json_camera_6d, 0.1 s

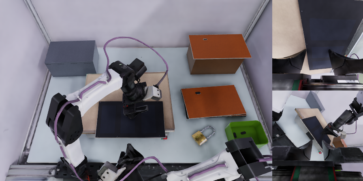R -39 216 727, -47 -64 61, 55 -75 -36, 37. L -14 76 894, 34 58 74, 1 79 -62, 86. Camera 937, -2 -54 -84
{"right": {"position": [-0.039, 0.216, 0.727], "rotation": [-0.689, -0.160, -0.707, 0.549, -0.752, -0.364], "gripper": 0.037}, "left": {"position": [-0.014, 0.076, 0.894], "rotation": [0.940, -0.221, -0.259, 0.015, 0.787, -0.617], "gripper": 0.086}}

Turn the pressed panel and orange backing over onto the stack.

{"right": {"position": [-0.039, 0.216, 0.727], "rotation": [-0.689, -0.160, -0.707, 0.549, -0.752, -0.364], "gripper": 0.038}, "left": {"position": [-0.021, 0.094, 0.874], "rotation": [0.943, -0.235, -0.235, 0.012, 0.731, -0.682], "gripper": 0.086}}
